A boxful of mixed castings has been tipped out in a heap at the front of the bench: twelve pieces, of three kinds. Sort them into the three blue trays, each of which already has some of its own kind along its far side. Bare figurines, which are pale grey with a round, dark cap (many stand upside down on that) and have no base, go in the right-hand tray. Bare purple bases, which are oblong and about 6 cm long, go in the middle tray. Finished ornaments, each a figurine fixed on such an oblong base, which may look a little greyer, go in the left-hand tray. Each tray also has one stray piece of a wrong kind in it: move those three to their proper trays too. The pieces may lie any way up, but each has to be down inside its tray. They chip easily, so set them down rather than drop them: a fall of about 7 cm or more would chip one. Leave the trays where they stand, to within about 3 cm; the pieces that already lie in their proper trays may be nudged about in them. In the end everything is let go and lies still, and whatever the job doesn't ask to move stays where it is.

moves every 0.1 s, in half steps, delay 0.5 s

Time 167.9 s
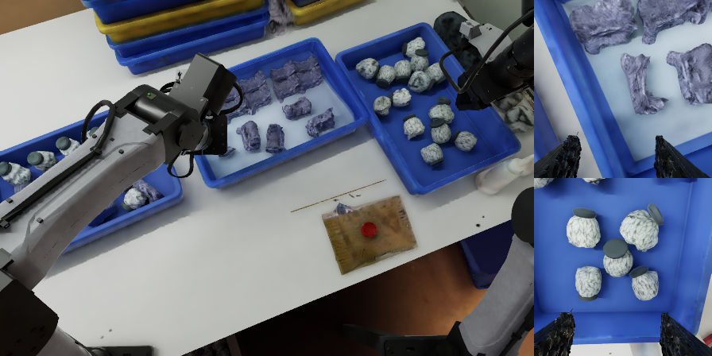C569 R593638342502599511589493544056 L465650326495593537600505503047

L446470436483504494500
L450468436483506492500
L449470432481508491500
L438470425479508491500
L451472434483504492500
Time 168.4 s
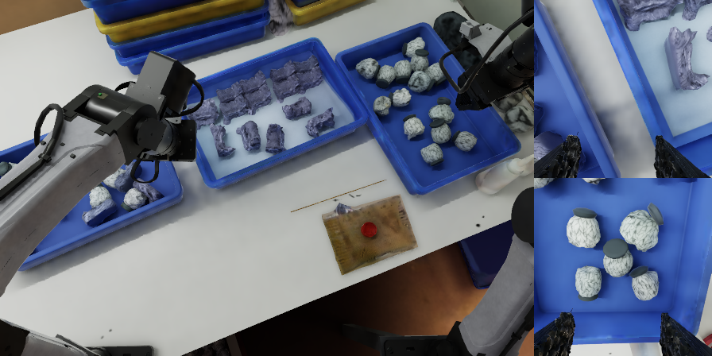C569 R593638342502599511589493544056 L450648319494596528600505503047

L455470433483506492500
L455472429481508491500
L442472423477508491500
L455474431481504491500
L459472430481506489500
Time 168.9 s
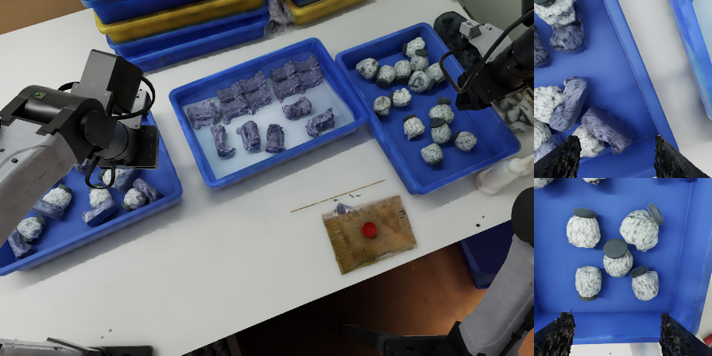C569 R593638342502599511589493544056 L435645314494597522600506504047

L460472428481508489500
L448470422479508489500
L463472432483506490500
L469470433484508488500
L473468436484508488500
